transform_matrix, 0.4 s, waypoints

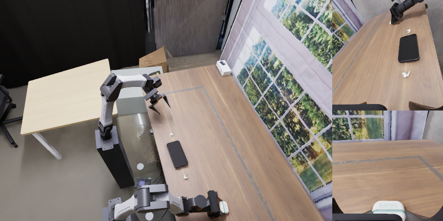R 536 -349 20, 95 -18 -24, -18 -98 1, 58. L 401 274 116, 39 -84 -37, -88 -22 -42, 74. Camera 191 -502 1197, 16 57 -80, 96 -27 0
right matrix: 0.242 -0.182 0.953 0.536 -0.036 -0.983 -0.178 -0.349 0.970 0.009 -0.245 0.020; gripper: 0.058
left matrix: -0.268 -0.882 0.386 0.401 -0.490 -0.220 -0.844 0.274 0.830 -0.416 -0.373 0.116; gripper: 0.074

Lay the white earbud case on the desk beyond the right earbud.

right matrix: 0.241 -0.183 0.953 0.540 -0.038 -0.983 -0.179 -0.350 0.970 0.007 -0.244 0.045; gripper: 0.074
left matrix: -0.268 -0.882 0.388 0.401 -0.494 -0.220 -0.841 0.274 0.827 -0.417 -0.376 0.115
